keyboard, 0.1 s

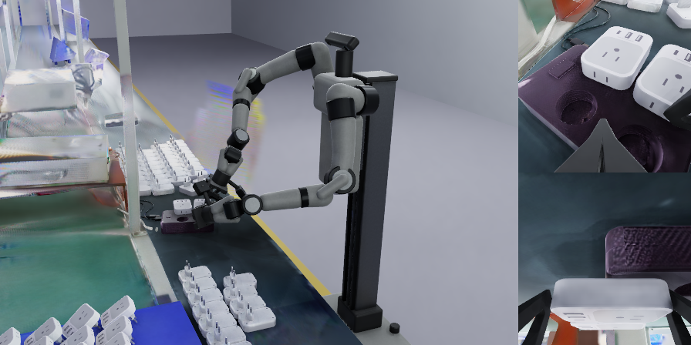R -181 759 1764, -48 87 -4, 10 0 -100, 89. L -213 764 1668, -60 40 69, 75 -1 66, 0. Camera 819, 0 34 94, 100 0 0

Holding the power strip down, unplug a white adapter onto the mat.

R> a1 f1 L> f1 w1
